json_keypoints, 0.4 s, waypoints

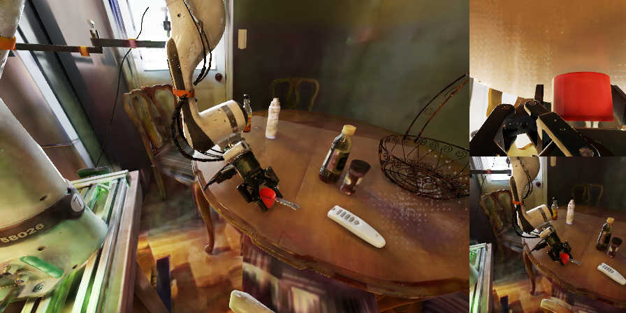R 493 -35 13, 28 -76 -58, 94 35 0, 69. Camera 255 -316 412, 31 78 -55, 93 -37 1
{"arm": {"points": [459.7, 57.1, 82.9, 451.9, -50.1, 13.4, 535.0, -19.4, 13.3]}}

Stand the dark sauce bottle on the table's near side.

{"arm": {"points": [456.3, 66.7, 110.9, 449.0, -40.7, 41.8, 531.8, -9.7, 41.4]}}
